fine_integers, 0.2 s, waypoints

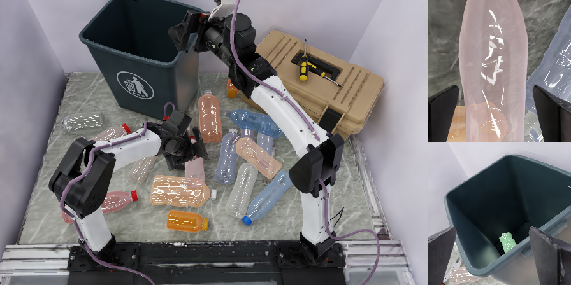R 495 61 429, 78 62 4, 59 -72 -35, 87. L 298 45 52, 31 -35 -88, 22 -88 42, 88. Camera -175 14 957, 52 -3 -85, -2 -100 3
49485,6118,42868,-17712,-2792,-16124,8707,29806,4526,5233,26827,3996,3654,8840

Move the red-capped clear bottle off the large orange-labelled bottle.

45323,1000,36623,-21538,-5415,-13429,8802,29957,4487,5081,26818,3984,3723,1841
